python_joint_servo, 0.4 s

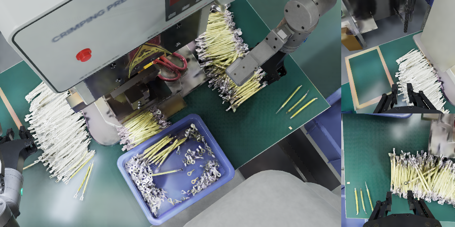R joints 92 82 -112 -118 15 23 63, 290 -277 98, -3 25 -97, 99 10 0, 29. L joints 1 38 3 -120 -45 62 2, 465 222 133, 69 -30 -65, -37 -93 3, 19. Camera 138 61 1070, 19 -13 -97, -57 -82 0
right.servo_j([1.609, 1.433, -1.947, -2.051, 0.260, 0.406, 1.106])
right.gripper.move(0.029)
left.servo_j([0.010, 0.655, 0.046, -2.096, -0.785, 1.088, 0.030])
left.gripper.move(0.019)

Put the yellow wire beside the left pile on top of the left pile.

right.gripper.move(0.030)
left.servo_j([-0.216, 0.985, 0.291, -1.916, -0.784, 1.023, -0.337])
left.gripper.move(0.011)
